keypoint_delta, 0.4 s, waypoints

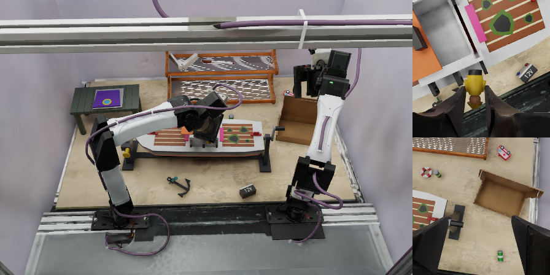R 338 809 930, -15 52 84, 98 0 18, 87. L 14 947 828, 28 78 56, 91 -3 -41, 25. Camera 1172, 0 75 66, 100 0 0

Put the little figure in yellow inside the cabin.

R500500500500500500500500500 L520484581436523496478521467
